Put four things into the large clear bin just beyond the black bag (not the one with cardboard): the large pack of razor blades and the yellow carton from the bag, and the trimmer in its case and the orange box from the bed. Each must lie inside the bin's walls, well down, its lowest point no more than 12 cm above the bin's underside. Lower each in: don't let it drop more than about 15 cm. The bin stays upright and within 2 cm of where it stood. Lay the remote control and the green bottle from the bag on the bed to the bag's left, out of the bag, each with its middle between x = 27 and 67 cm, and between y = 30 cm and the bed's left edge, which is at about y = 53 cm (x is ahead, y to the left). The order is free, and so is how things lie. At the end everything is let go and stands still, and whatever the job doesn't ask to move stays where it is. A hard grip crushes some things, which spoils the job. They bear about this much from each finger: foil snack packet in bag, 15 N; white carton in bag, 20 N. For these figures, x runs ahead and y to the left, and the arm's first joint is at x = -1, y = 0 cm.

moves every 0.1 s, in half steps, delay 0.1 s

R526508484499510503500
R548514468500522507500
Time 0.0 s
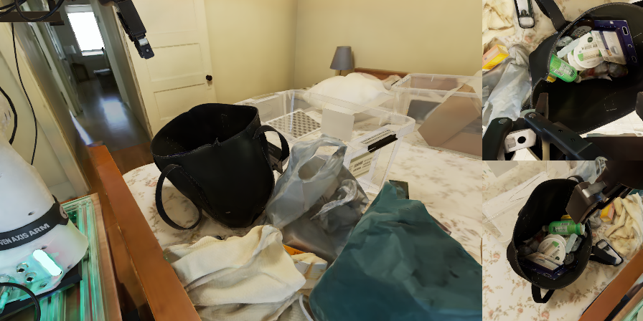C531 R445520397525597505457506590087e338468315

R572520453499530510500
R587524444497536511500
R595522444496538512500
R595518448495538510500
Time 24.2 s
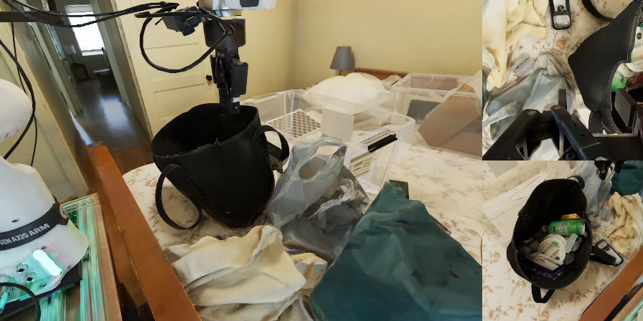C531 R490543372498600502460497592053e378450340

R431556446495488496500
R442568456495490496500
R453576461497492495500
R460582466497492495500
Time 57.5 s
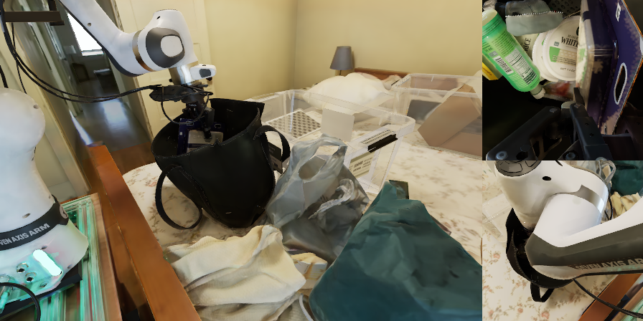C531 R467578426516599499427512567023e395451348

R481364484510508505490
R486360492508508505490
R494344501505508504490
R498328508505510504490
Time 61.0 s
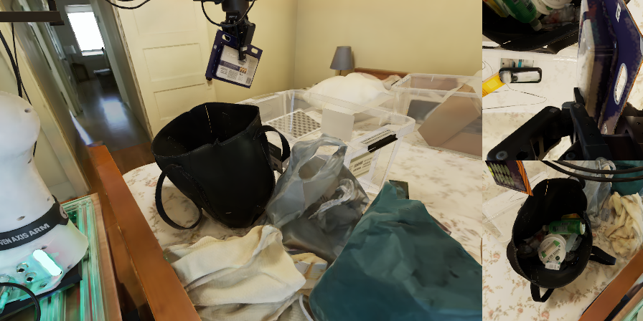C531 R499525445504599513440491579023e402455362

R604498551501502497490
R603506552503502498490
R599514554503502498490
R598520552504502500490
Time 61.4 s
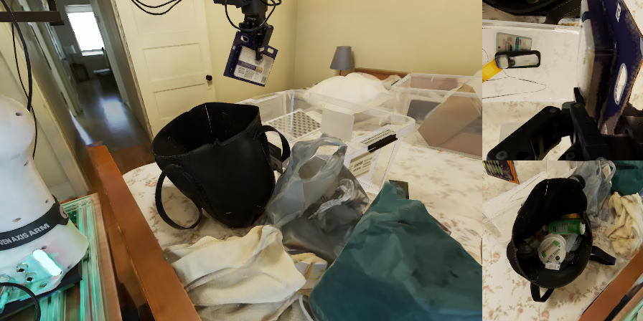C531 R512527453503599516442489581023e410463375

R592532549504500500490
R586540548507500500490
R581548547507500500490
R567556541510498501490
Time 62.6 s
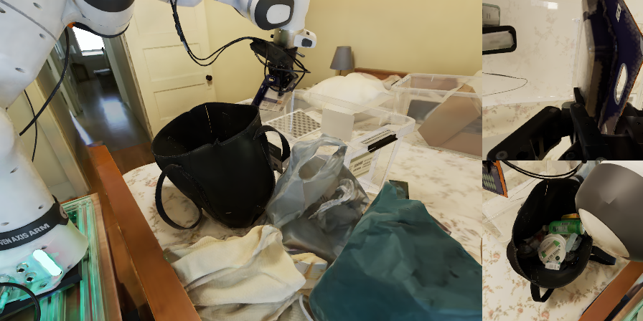C531 R532561468493595530445471579023e433488388

R524580516513500499490
R524580516512500497490
R525580518512500497490
R520580518510498496490
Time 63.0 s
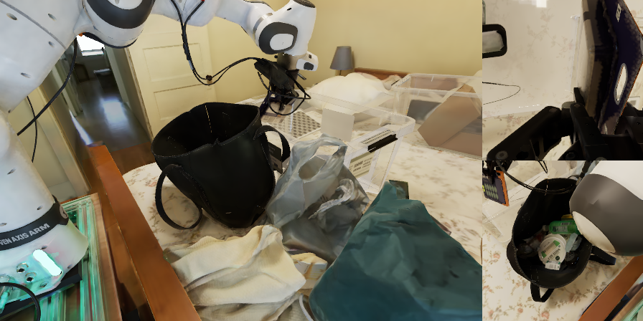C531 R533575471489593536447464577023e437494388

R520580521509498495490
R523580521509498495490
R524580523507500493490
R524582523506500491490
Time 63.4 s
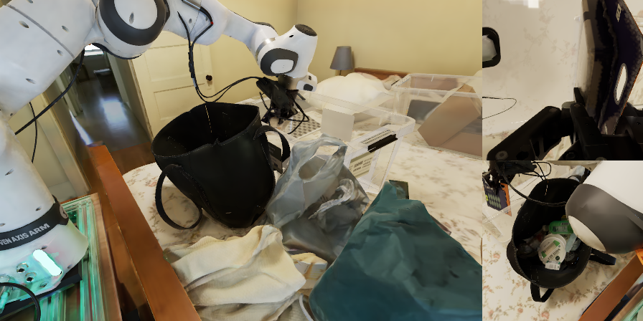C531 R533590473486591539448460575023e441501389

R524580523504500491490
R522552520504500491490
R522544520503500489490
R522536520503498489490
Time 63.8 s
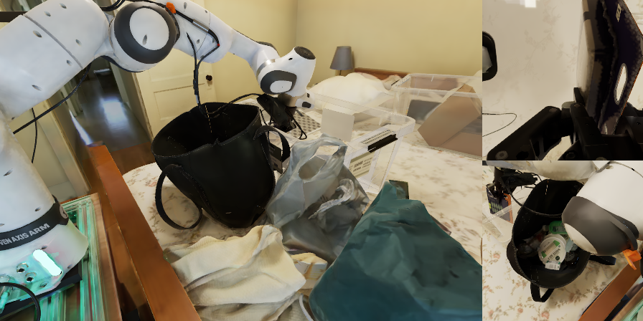C531 R533603475486590541448458575023e443509390

R520532518501498490490
R521526515501498490490
R522524512501500490490
R522518512501500490490
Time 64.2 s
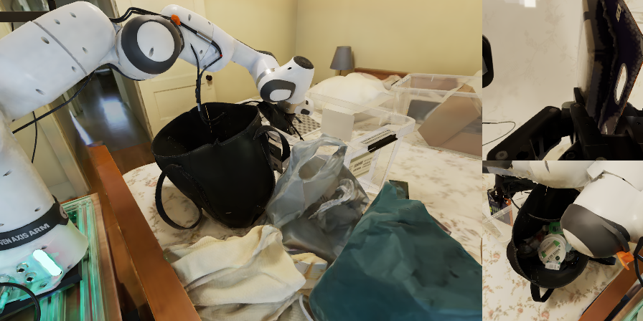C531 R533609476485590541448458574023e444514391

R522514512501500490490
R521508511501500490490
R521508511501500490490
R521508511501500490490
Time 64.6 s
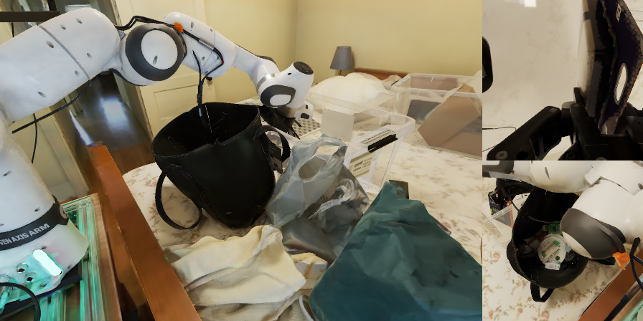C531 R533613477485590541448458574023e445517391

R520506509501500490490
R520504509501500490490
R518504510501500490490
R517504508501500490490
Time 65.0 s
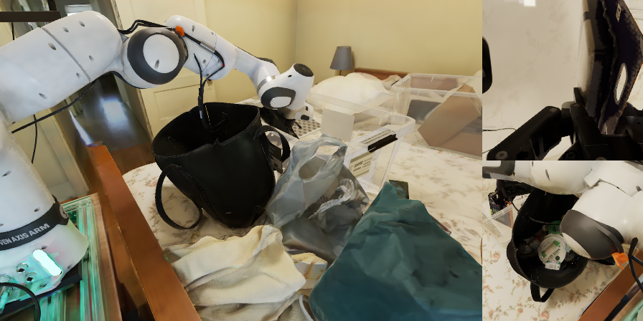C531 R534614477485590541448457574023e445518391

R517504508501500490490
R516504507500500488490
R516504507500500488540
R516504507498500489540
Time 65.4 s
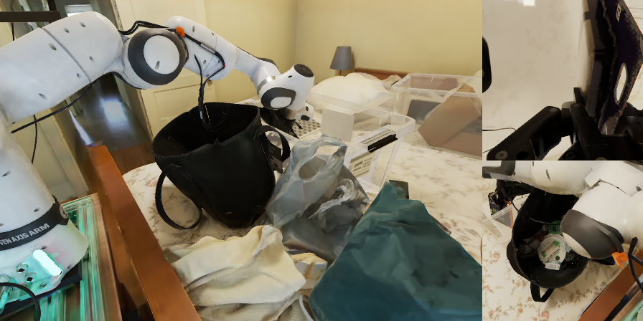C531 R534614477485590542448457574023e446519391

R516504507498500489540
R510502505499498491540
R505498504499498494533
R501496502498498497523
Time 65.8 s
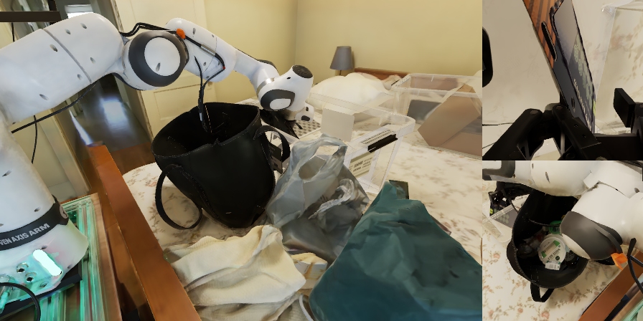C531 R536615478489590542447458574055e446519391

R500496500497500499514
R501498494497500499505
R503498493
R500500493
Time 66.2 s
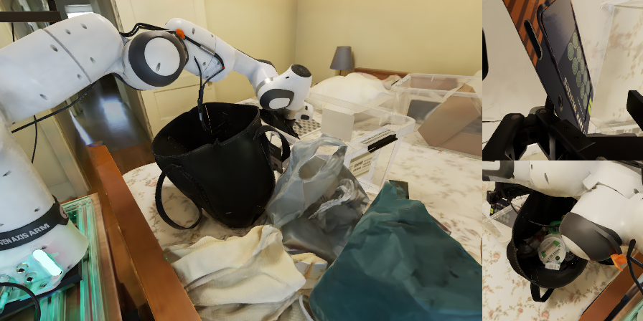C531 R536615479489590542446459574073e445519391

R501498494
R498498497
hold
hold
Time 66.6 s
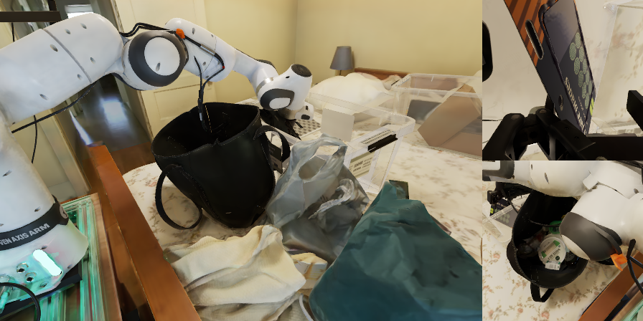C531 R536615478490590542446460574073e445519391

hold
hold
hold
hold
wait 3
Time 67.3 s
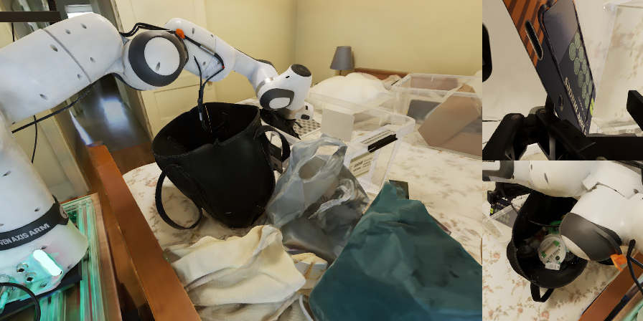C531 R536615478490590541446460574073e445519391

hold
hold
hold
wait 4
R499468491
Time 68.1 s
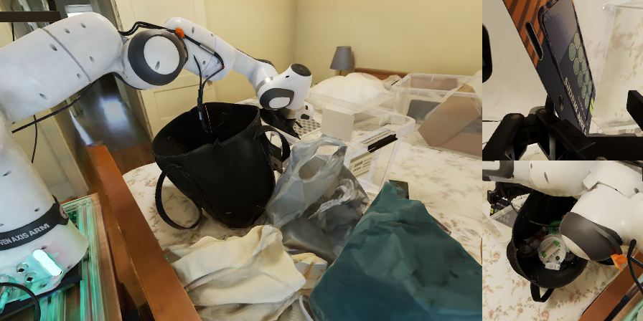C531 R536614478490590541446460574073e445518391

R499434484
R500390474
R499356468
R494338464495502503500
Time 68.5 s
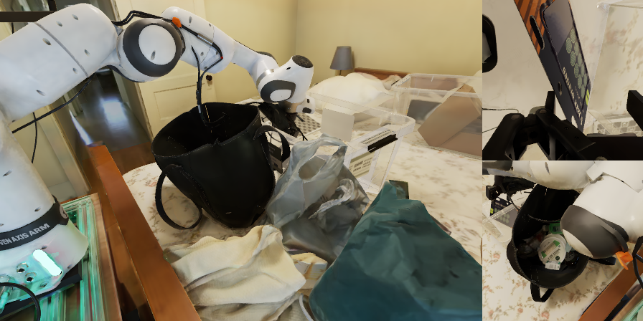C531 R537606476490591541446460574073e444513390

R489334462491506505500
R485338465486512508500
R483346468482516509500
R480352472477520509500
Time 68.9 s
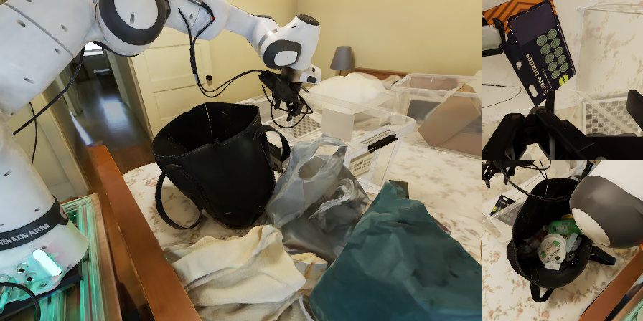C531 R536579471489592537450463578073e441498387

R480354475474522507500
R467360469469524507500
R455368462466526507500
R446400458470524505500
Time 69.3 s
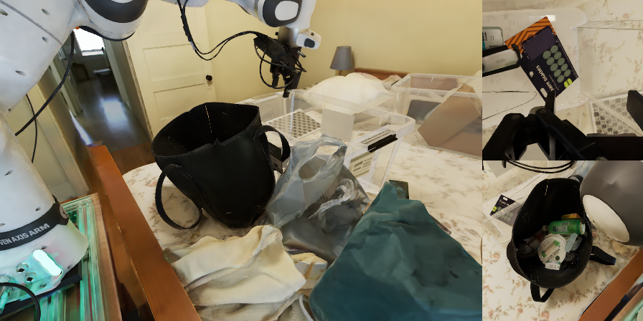C531 R531556464487596525461472588073e437489385

R441428459473522502500
R437452459478518502500
R429476454480518503500
R422488450482516502500
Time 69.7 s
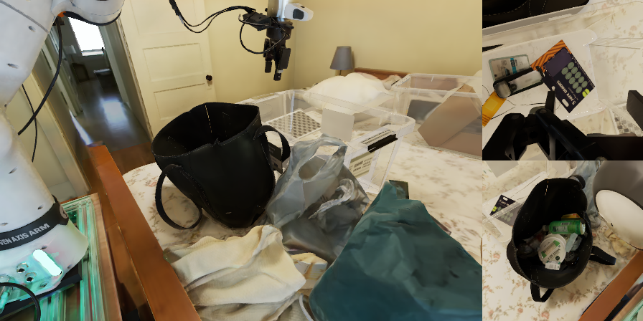C531 R523543457488599512472485595073e430481384

R415494447483516503500
R412498449485514502500
R411502451488514500500
R415504454489512497500
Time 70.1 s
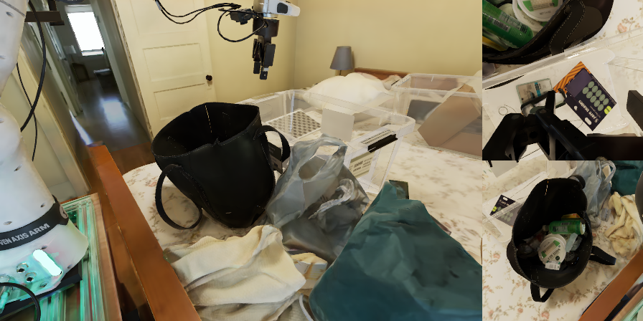C531 R511542448486599501480496598073e421471380

R418506454491512496500
R419506456490512495500
R420504458490514495500
R423504458491514494500
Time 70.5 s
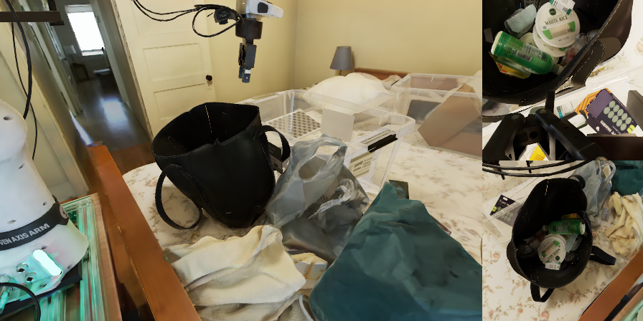C531 R498543438485599493487505599073e411463374

R424504460491514494500
R426504461492512491500
R429508461492512491500
R430514463492512491500
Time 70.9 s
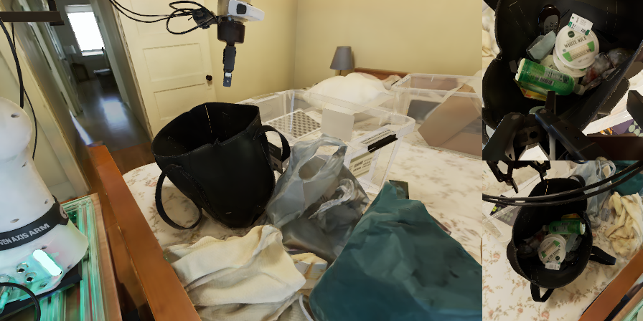C531 R485544429484597484494515599073e404457365

R431520465492512491500
R436532469492510491500
R441542473494508490500
R448548476494508490500
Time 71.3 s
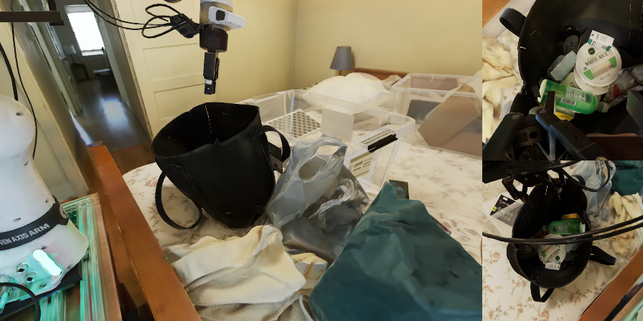C531 R473548420484596477500524597073e399453357

R456558482496506490500
R466566486496506490500
R473570491499504491500
R482576497499504491500
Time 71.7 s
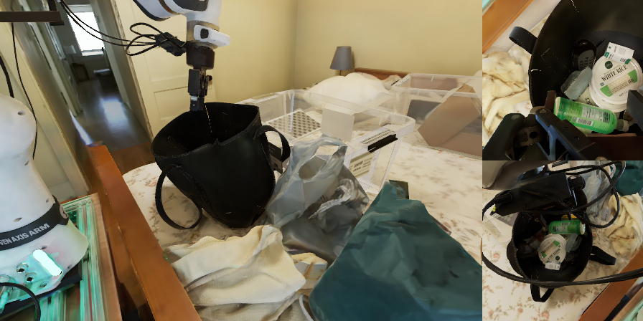C531 R464558414484594471504530595073e397452353

R490580504500502493500
R495582508500502493500
R505586511500500493500
R508592514499500491500
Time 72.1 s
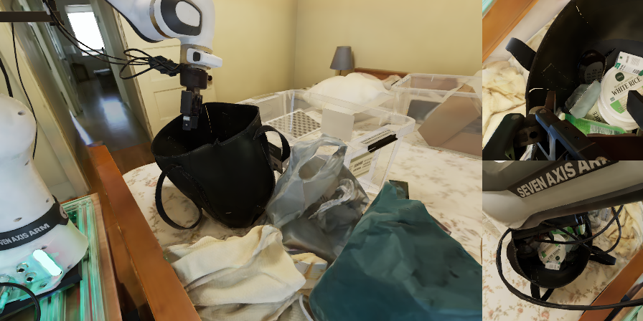C531 R458571410483593468505533594073e397452354

R512594516497500492500
R515596517497500492500
R518592517499500494500
R519584519500500493500
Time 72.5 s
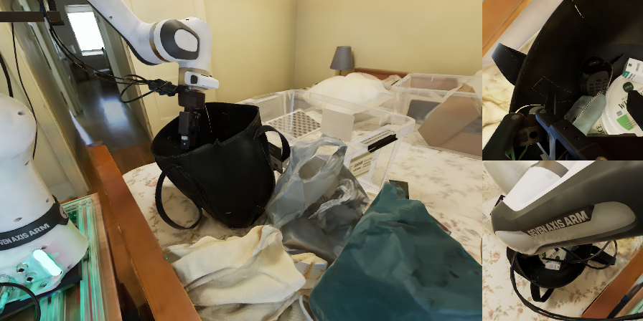C531 R456585407484592465505536593073e398453359

R521572522
R521546527504502495500
R522536529504502495500
R522532531505502497500
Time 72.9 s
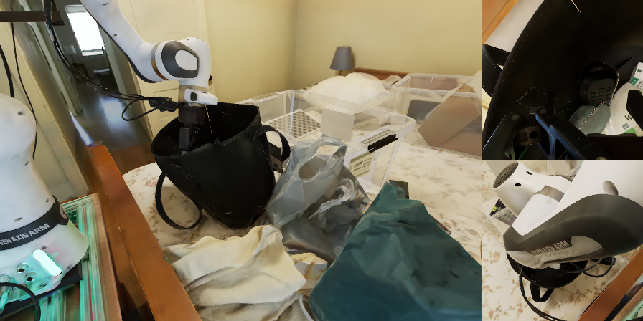C531 R455595405485591462504539592073e400456365

R522532531507502496500
R522532531507504496500
R522530531505504497500
R522528531505504497500
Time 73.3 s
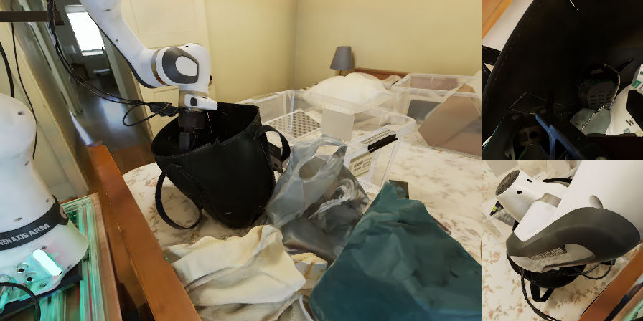C531 R454598405486591461504540592073e401457367

R522528531507504496500
R523528533507504496500
R523524533508504497500
R523518533508502497500
